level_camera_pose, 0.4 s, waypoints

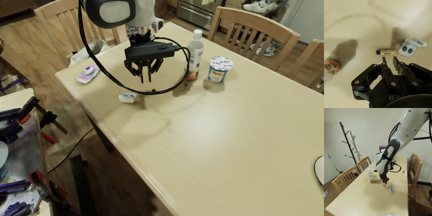R -60 437 492, 0 100 -2, -96 0 -26, 24. Camera 516, 0 78 63, 100 0 0
R485609373500600498404500474024

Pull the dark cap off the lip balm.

R485612375500600500404500474024
